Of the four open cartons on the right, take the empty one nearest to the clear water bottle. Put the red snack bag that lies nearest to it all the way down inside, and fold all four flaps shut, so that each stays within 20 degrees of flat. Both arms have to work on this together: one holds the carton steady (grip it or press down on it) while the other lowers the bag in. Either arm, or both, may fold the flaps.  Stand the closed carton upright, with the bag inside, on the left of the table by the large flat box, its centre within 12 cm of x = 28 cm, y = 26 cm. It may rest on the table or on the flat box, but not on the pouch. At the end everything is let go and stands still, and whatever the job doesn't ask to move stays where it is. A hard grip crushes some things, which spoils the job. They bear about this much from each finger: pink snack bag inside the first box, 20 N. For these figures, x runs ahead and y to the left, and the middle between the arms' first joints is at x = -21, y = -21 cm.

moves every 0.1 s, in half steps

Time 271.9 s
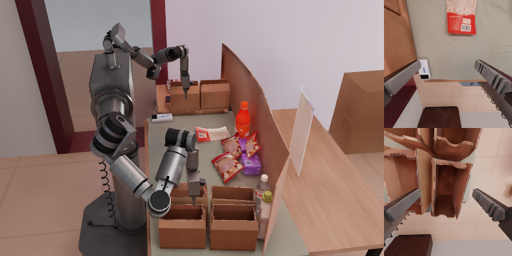C534 R501766511501600498511498401078e472722463 L486765733502600498515498401078e440721765

R518504517500504498500e510502514
R555518563502510490500e535510552
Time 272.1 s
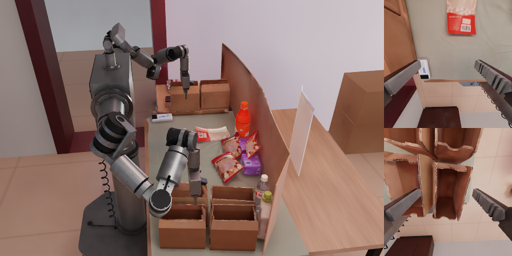C534 R505767514503600499507498400078e475723466 L486765733502600498515498401078e440721765

R599526618503518480500e560514596
R622524654501520470500e569508630
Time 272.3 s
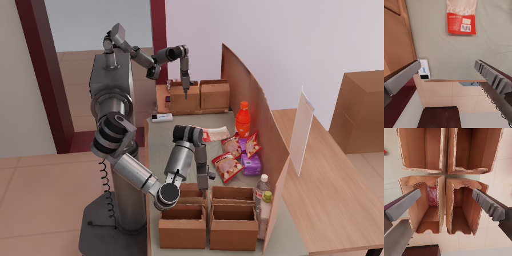C534 R517769528513599499498499400078e481724477 L486765733502600498515498401078e440721765

R623510664499514464500e562498639
R599494647499508464500e544490624
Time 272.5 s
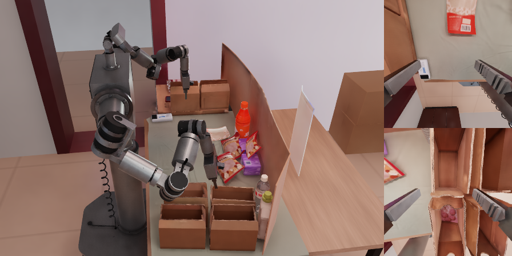C534 R530769545526596498493500400078e487723491 L486765733502600498515498401078e440721765

R560490596498504475500e524492583
R521496538500500490500e507496533
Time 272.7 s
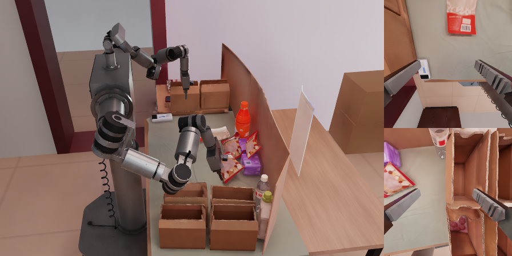C534 R535768553533594497491500400078e489722498 L486765733502600498515498401078e440721765

R501502506
R496506499
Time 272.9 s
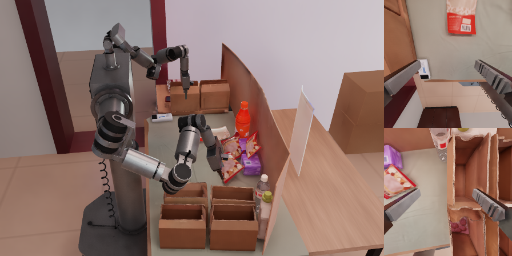C534 R536768553534594498491501400078e489722499 L486765733502600498515498401078e440721765

R496506499
R496504499
R496504499
R496504499
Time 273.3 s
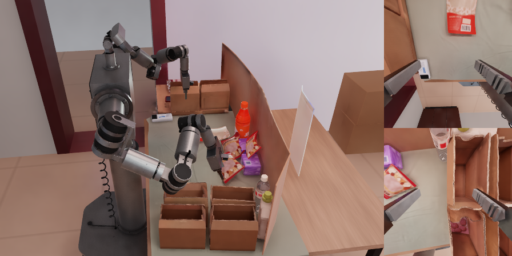C534 R536768553534594498491501400078e489722499 L486765733502600498515498401078e440721765

hold
hold
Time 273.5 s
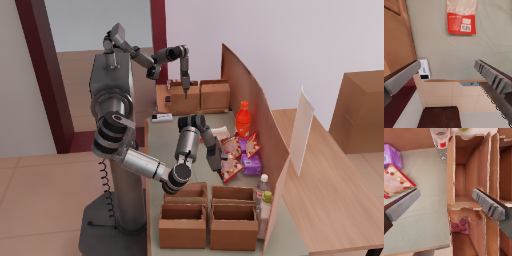C534 R536768553534594498491500400078e489723499 L486765733502600498515498401078e440721765

hold
R502520502e496506501
R507568507500502502500e484526502
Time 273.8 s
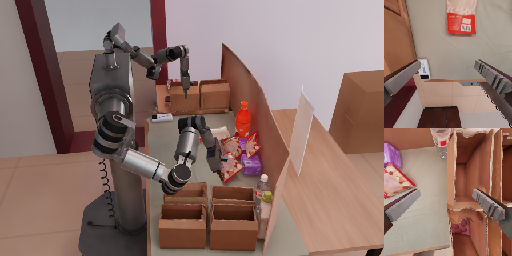C534 R536772554534594497491500400078e488724499 L486765733502600498515498401078e440721765

R507620507e470546499
R500642502e460554496
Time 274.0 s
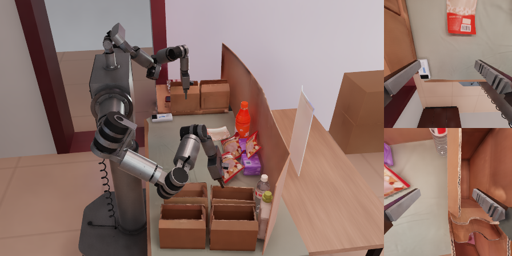C534 R537786554533594497490500400078e485729499 L486765733502600498515498401078e440721765

R492636497e460550494
R490590497498498500500e474532496
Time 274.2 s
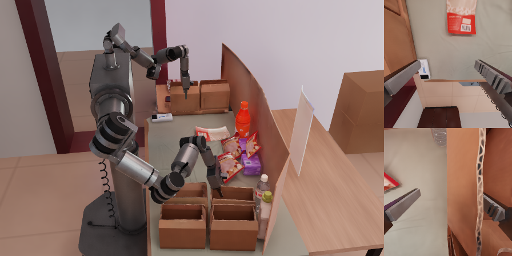C534 R536799554533594497491500400078e482733498 L486765733502600498515498401078e440721765

R494538499e488514498
R498506500
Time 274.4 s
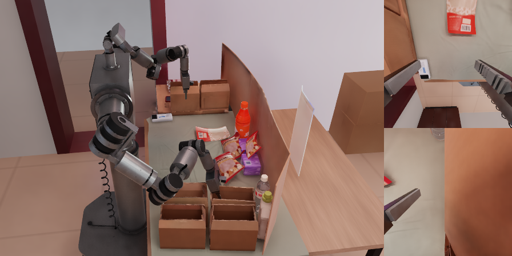C534 R535802554533594496491499400078e480735498 L486765733502600498515498401078e440721765

hold
hold
hold
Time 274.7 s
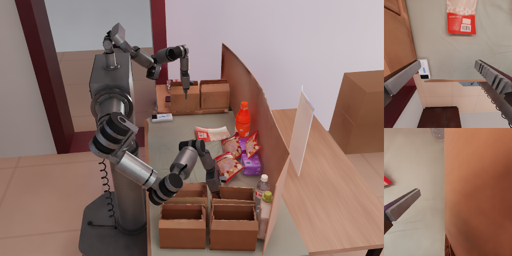C534 R535802554533594496491499400078e480735498 L486765733502600498515498401078e440721765

R500500502500498500460
R500500500500500500460
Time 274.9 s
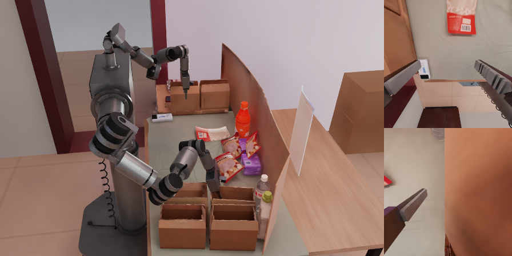C534 R535802554533594496492499400050e480735498 L486765733502600498515498401078e440721765

R500500500500500500460
R500500500500500500460
